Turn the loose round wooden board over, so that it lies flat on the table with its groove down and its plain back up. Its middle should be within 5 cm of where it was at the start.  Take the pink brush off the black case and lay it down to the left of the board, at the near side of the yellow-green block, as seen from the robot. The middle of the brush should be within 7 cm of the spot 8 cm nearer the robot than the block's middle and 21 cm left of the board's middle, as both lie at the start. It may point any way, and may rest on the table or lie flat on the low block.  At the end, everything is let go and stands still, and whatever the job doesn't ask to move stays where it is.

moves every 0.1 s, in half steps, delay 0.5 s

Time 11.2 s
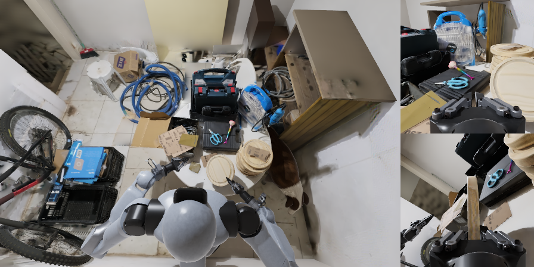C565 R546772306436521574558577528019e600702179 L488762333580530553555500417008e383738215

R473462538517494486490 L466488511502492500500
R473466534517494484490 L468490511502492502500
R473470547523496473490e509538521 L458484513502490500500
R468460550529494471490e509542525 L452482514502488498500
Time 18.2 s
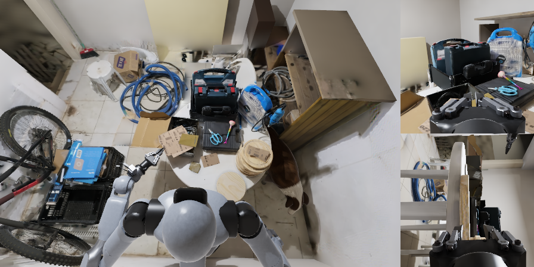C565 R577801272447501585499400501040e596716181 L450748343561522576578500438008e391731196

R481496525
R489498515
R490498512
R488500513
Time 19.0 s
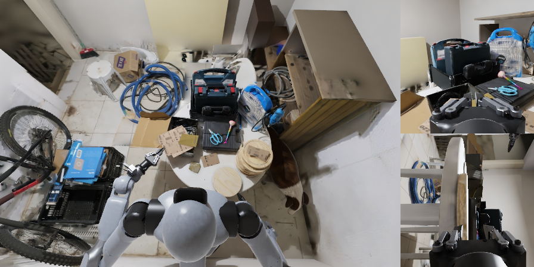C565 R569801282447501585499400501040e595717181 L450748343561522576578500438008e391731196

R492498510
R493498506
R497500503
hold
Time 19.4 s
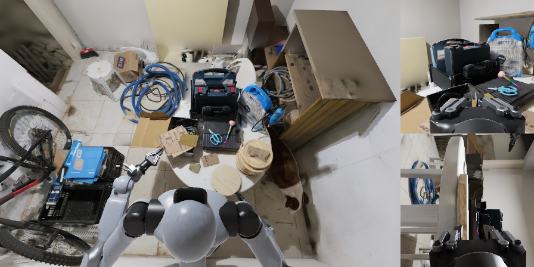C565 R567801284447501585499400501040e595718181 L450748343561522576578500438008e391731196

hold
hold
R502468498485500507500
R507436492470500513500
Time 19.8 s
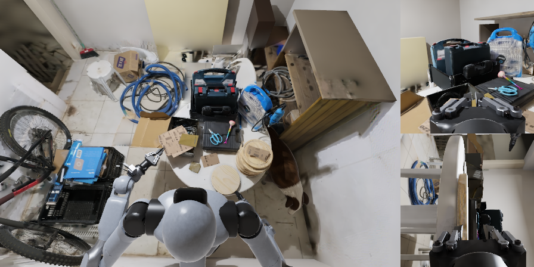C565 R566801285447501585499400501040e595715180 L450748343561522576578500438008e391731196

R500416498466498515500
R492414510467498517500
R482414528470500521500e555380529
R476418540472502522500e563388546
R461424557472502524500
R458426570473504526500
R455426585477504527500
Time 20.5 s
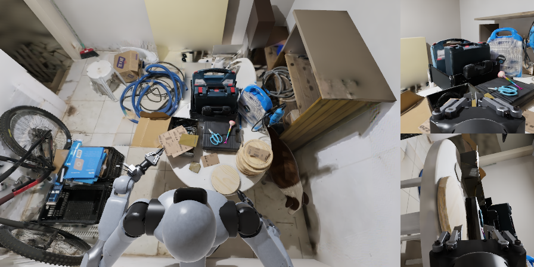C565 R567787285447516584511404525040e600697180 L450748343561522576578500438008e391731196

R456432591477506527500
R466448581482506522500e513508514
R475460567488504519500e501528496
R490462568489508517500
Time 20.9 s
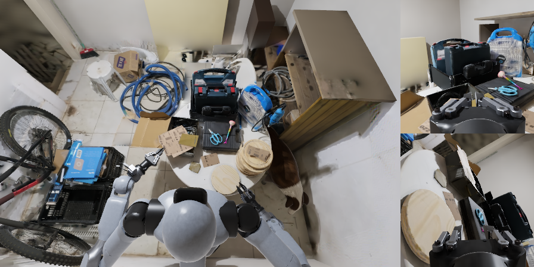C565 R563773298448524582530416544040e609680186 L450748343561522576578500438008e391731196

R489474545494504509500
R489476543494504509500e502532500
R496480558487510515500e507542505
R495468571489512517500
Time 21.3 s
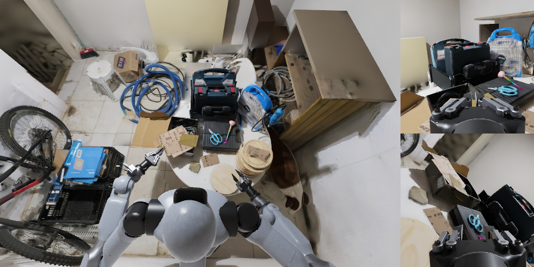C565 R557762314448527581547430554040e615677192 L450748343561522576578500438008e391731196

R492478547494504509500
R496482546493506508500
R503486563488514513500e527528539
R497478570489512515500e532532553
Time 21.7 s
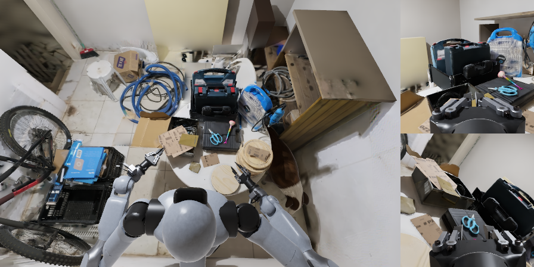C565 R556758325451529582558441556040e617682195 L450748343561522576578500438008e391731196

R497486542493506508500
R499490543491510506500
R503496561484518510500
R494488559488514509500
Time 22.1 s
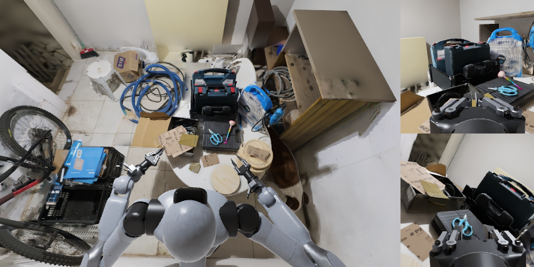C565 R556754337455531584567451555040e622687201 L450748343561522576578500438008e391731196

R498492558485518507500
R502498567481524508500
R493494544489512504500
R499500541488514503500
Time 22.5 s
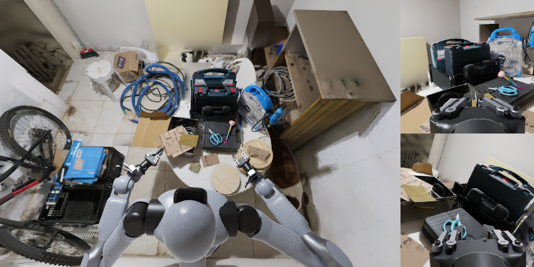C565 R556753348461537585576462552040e627691212 L450748343561522576578500438008e391731196

R508508558480528504500
R499506564478528505500
R500510559478526505500
R506510556478528503500
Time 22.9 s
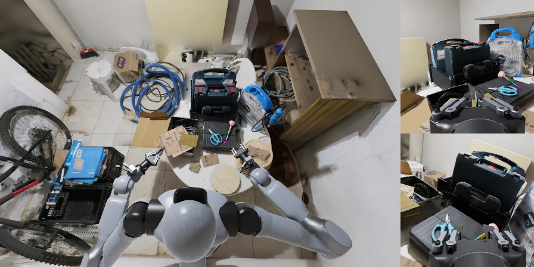C565 R556752359470544585585471545040e633690231 L450748343561522576578500438008e391731196

R506510556478528505500
R503512553480528504500
R507516550480530504500
R501522543479528507500
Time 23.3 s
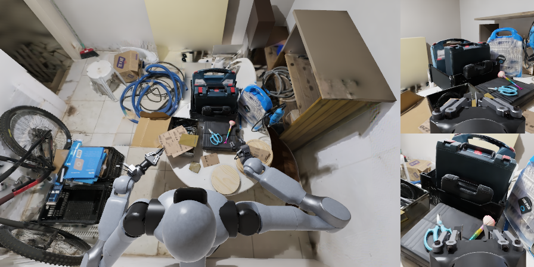C565 R558756370486557581594483529040e634683254 L450748343561522576578500438008e391731196

R505524542479530507500
R506528538479530507500
R503530534479530509500
R506530527479528509500
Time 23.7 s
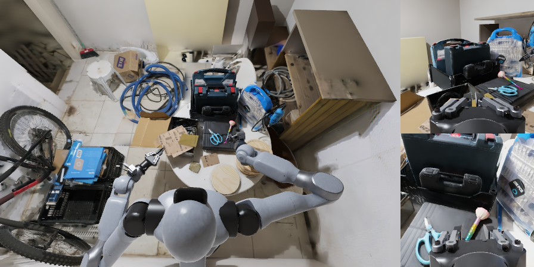C565 R559759380500570571599490510040e629674277 L450748343561522576578500438008e391731196

R505528522483524506500
R504524518487518505500
R501520512489514504500
R504516507493512504500
